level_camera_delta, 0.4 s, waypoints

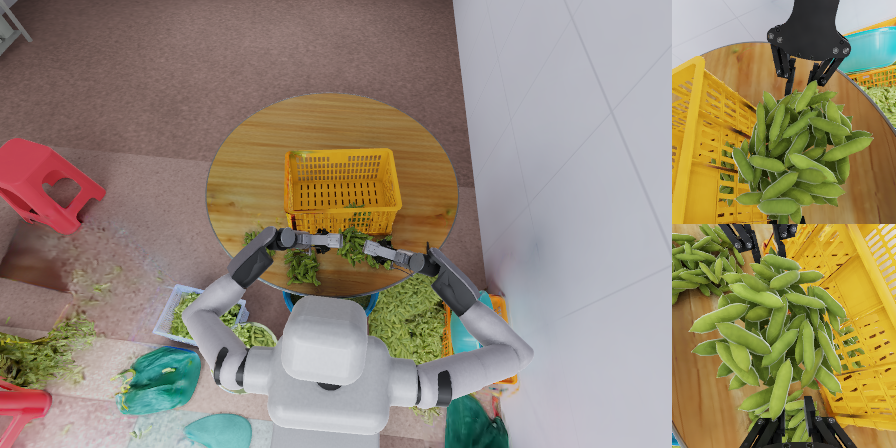R 165 1135 564, -47 70 54, 32 -43 84, 17. L 10 1128 589, 60 72 35, -3 45 -89, 17. Camera 1309, 2 86 51, 100 -2 0

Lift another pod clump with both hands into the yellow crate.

R492470512500498503501 L512475505499503498501
